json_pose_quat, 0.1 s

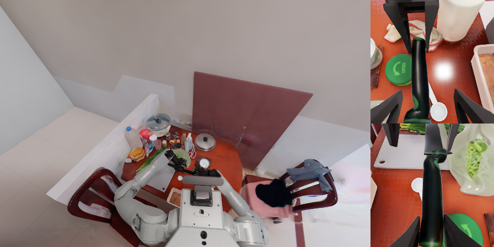R 449 15 162, 26 77 -59, 95 -32 0, 28. L 466 105 204, -29 -64 -71, -91 41 0, 62. Camera -97 57 1383, 69 4 -72, 6 -100 -1
{"right": {"position": [0.449, 0.015, 0.162], "rotation": [0.264, -0.723, -0.520, -0.369], "gripper": 0.028}, "left": {"position": [0.466, 0.105, 0.204], "rotation": [0.320, 0.501, -0.777, 0.206], "gripper": 0.062}}

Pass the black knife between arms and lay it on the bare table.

{"right": {"position": [0.446, -0.011, 0.163], "rotation": [0.268, -0.722, -0.522, -0.367], "gripper": 0.000}, "left": {"position": [0.466, 0.111, 0.216], "rotation": [0.318, 0.506, -0.776, 0.201], "gripper": 0.063}}
